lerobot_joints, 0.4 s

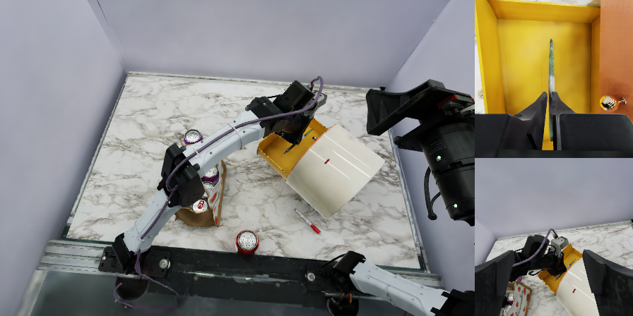R joints 45 56 105 -47 39 14, 218 -235 542, 99 10 2, 10 -96 -28, 90. L joints -48 139 142 -49 5 -11, 383 -163 169, 39 -58 -72, -68 -70 20, 7. Camera -83 5 855, 48 2 -88, 8 -100 2
{"right_j1.pos": 45.4, "right_j2.pos": 55.6, "right_j3.pos": 105.4, "right_j4.pos": -47.0, "right_j5.pos": 39.3, "right_j6.pos": 14.5, "right_grip.pos": 100, "left_j1.pos": -48.4, "left_j2.pos": 139.2, "left_j3.pos": 142.2, "left_j4.pos": -49.3, "left_j5.pos": 5.0, "left_j6.pos": -11.3, "left_grip.pos": 8}

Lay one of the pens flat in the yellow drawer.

{"right_j1.pos": 45.4, "right_j2.pos": 55.6, "right_j3.pos": 105.4, "right_j4.pos": -47.0, "right_j5.pos": 39.3, "right_j6.pos": 14.5, "right_grip.pos": 100, "left_j1.pos": -49.3, "left_j2.pos": 136.3, "left_j3.pos": 129.9, "left_j4.pos": -40.0, "left_j5.pos": 4.1, "left_j6.pos": -13.2, "left_grip.pos": 0}
